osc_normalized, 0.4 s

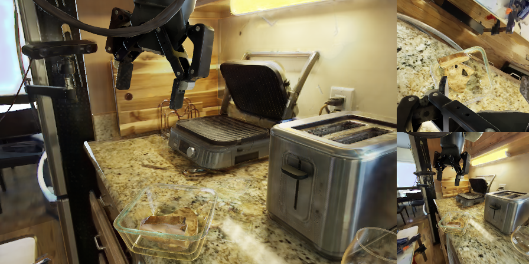R 332 -3 281, -20 13 -97, -49 84 21, 88. Camera 217 -352 345, 46 84 -30, 87 -49 -2

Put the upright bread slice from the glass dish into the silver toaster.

[0.061, -0.034, -0.193, 0.170, -0.186, 0.748, -1.00]
